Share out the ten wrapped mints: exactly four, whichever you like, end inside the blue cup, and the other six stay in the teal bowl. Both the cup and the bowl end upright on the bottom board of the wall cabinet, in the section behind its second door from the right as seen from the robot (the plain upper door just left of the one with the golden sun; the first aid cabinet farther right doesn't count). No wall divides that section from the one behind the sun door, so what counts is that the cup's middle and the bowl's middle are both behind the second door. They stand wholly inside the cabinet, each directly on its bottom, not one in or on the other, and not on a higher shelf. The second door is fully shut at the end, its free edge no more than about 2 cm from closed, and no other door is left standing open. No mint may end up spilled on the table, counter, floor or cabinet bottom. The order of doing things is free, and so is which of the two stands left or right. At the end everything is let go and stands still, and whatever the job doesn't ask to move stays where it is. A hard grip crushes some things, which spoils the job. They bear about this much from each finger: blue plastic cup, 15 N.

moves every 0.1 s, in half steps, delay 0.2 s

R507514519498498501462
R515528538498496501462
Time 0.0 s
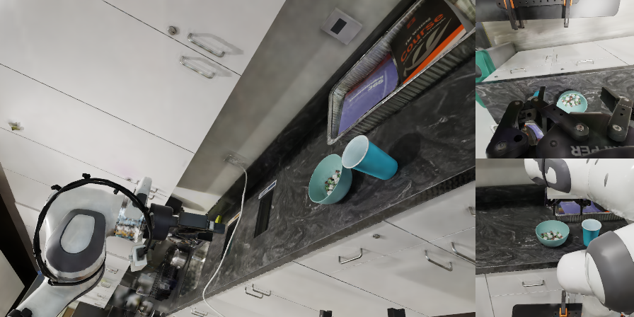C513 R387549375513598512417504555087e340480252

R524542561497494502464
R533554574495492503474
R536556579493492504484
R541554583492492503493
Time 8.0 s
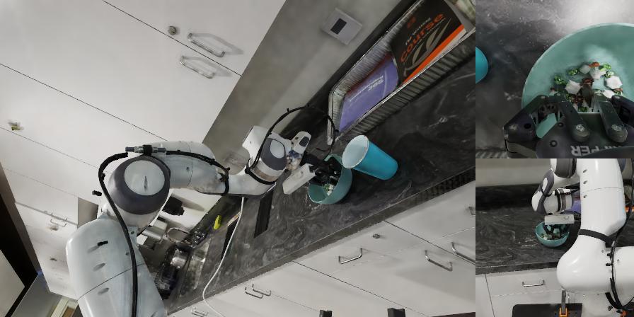C513 R422637447502600496411504546037e395496362

R496502498504506500500
R496502498504506500500
R496502498504506500500
R496502498504506500500
R496502498504506500500
R496502498504504500500
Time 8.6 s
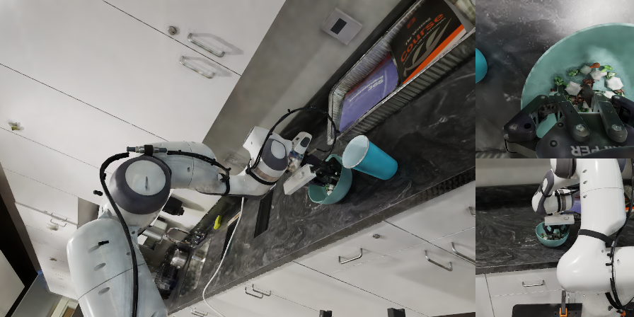C513 R422638447502600496411504546037e395497363

R495502496
R496502493
R496500493
R496500493
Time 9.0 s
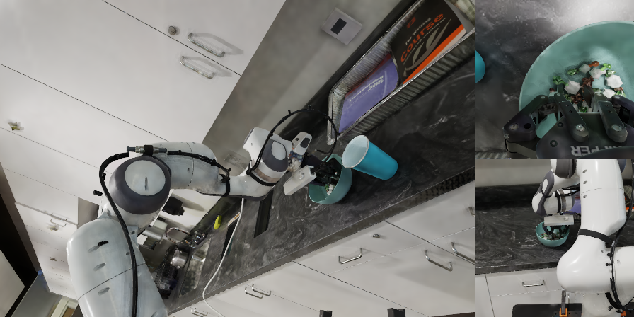C513 R422638447503600498412503548037e395496363

R496500493
R497500492
R497500495
R498500497
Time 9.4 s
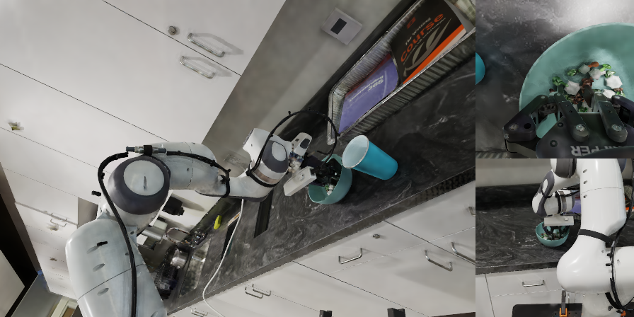C513 R422638447503600499412503548037e395496362

hold
hold
hold
R499500498500500500462
R499500498500500500462
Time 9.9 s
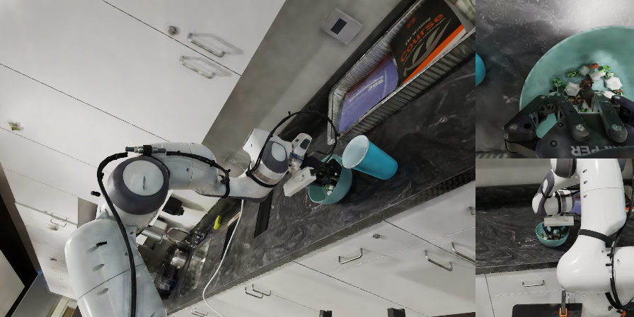C513 R422638447503600499412503548037e395496362

R501502497500500500465
R505502497500500500475
R506502498500500500479
R506502498500500500479
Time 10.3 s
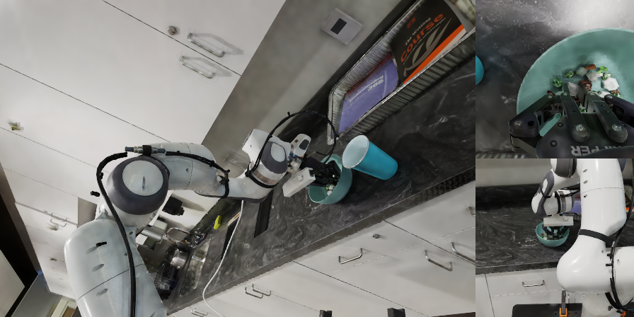C513 R421638447502600499412503547021e395496362

R504502500500500500479
hold
hold
hold
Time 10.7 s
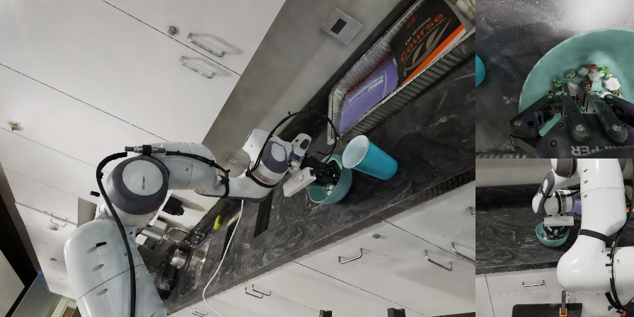C513 R422638446502600499412503548021e395495362

hold
R501488497
R498474494
R498444497
R497414502
R495370508500492500490
R492336510500486500490
R507324493501476502490
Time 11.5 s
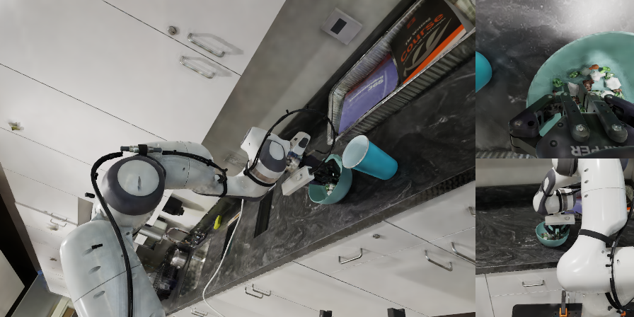C513 R423634445503600498412503548021e395493360

R521324473502470503490
R540366451502472503490
R549406438502474506490
R551440435502476506490
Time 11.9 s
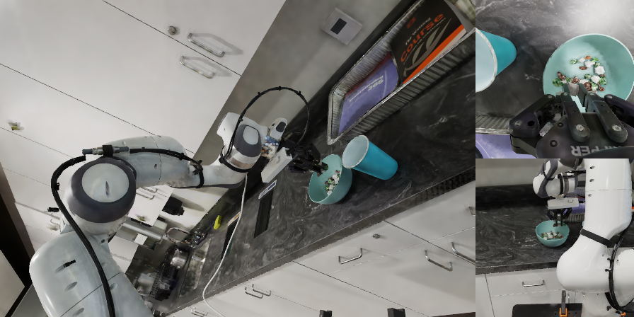C513 R426613445504600498408504539021e393483352

R529462456503482508490
R529468460503484508490
R532468461504482507490
R543466456504482507490
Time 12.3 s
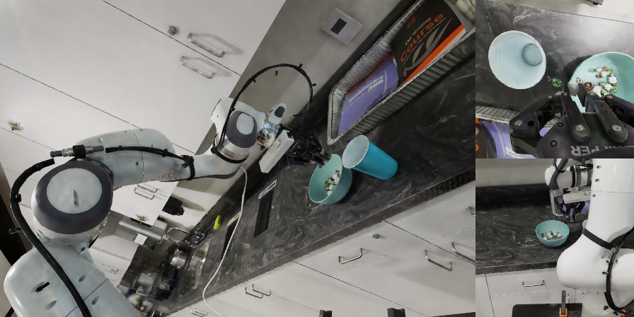C513 R437606435503600498404504529021e394477344

R532466468505486504490
R535466466505486504490
R531466471506484506490
R531466471508484505490
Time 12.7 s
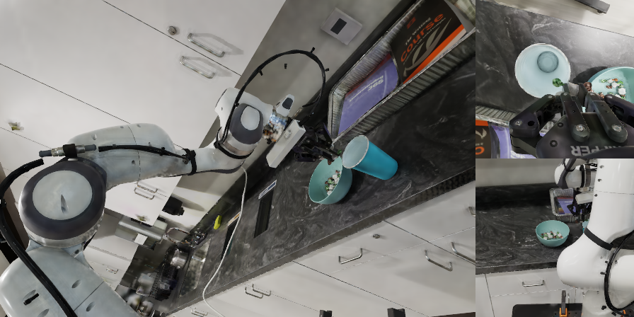C513 R445606427502600497402503522021e396476340

R532466475508486505490
R521468484507490503490
R511478495507492503490
R504486502507492503490
